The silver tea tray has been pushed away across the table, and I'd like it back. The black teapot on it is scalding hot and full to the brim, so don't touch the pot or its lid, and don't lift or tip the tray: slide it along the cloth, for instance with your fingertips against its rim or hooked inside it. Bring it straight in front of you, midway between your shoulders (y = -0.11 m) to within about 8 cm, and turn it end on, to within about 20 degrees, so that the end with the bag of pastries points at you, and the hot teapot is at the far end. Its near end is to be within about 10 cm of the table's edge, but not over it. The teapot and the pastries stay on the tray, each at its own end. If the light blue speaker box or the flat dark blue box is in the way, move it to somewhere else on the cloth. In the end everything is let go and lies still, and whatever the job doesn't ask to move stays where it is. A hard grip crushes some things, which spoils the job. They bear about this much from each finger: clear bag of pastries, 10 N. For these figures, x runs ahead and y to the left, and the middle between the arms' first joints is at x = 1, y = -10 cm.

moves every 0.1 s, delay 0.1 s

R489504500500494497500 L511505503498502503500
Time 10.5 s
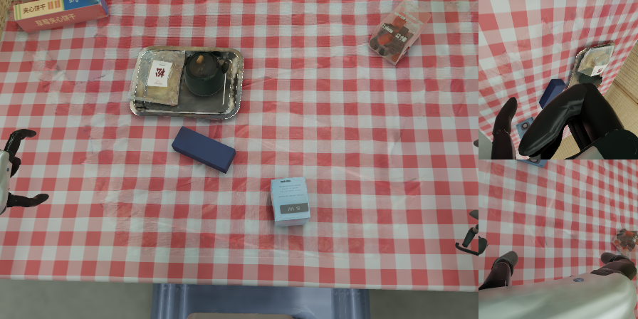C571 R584668297458582539500458591099e608595223 L398669305549575544493452588101e373600229

R477508500500488494500 L522510507497503506500
R464512499500481492500 L534514510495505506494
R457514498499477490500 L538517511494506507494
R455515499499476489500 L543518513494507508495
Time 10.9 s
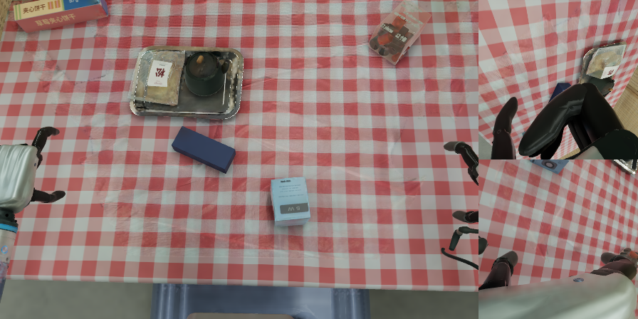C571 R571672297460587529474459587099e607596228 L409674309541584537505458591097e375602234

R455515499500476489500 L545519513493507508500
R455516499500476489500 L547519513493507508500
R455516498499476489500 L547519513493507508500
R455515498499476489500 L548519513493507508495
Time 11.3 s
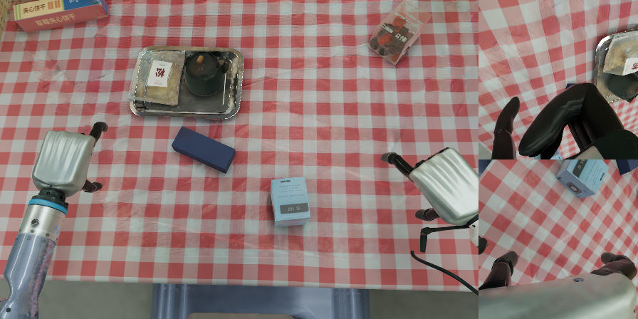C571 R553678296467593515439467572099e604596239 L426683314530592524520469593094e380608245

R456515499500476489500 L547519513493507508495
R456515499500476489500 L548519513493507508495
R456515499500476488500 L547519513493507509500
R455515498500476488500 L547519513493506509500
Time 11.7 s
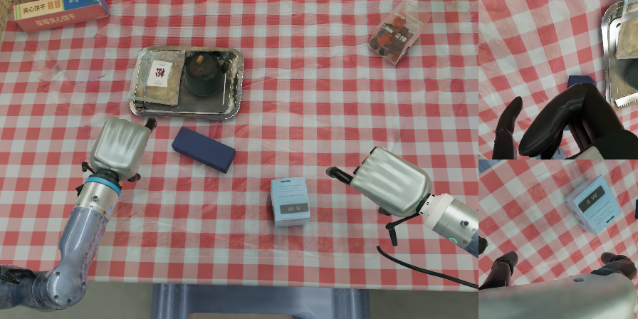C571 R534684296479598506414479547099e597594253 L443691320517598513533482593087e391613259

R456515498500476489500 L546519512493506509500
R457515498499476489500 L543517511494506508500
R458515499500476489500 L539516511495506507495
R467512500501482491500 L531513508496505506494
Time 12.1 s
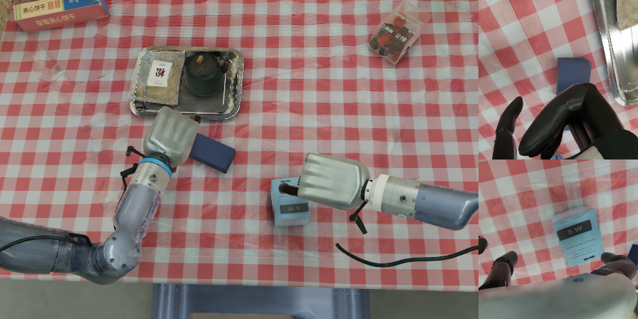C571 R516690296494600500401494515099e585592267 L460698325504600503542495591084e405616270

R476509499501487493500 L525510506496504505500
R489505499500493496500 L513506503498502502500
R497501499 L505501501
hold
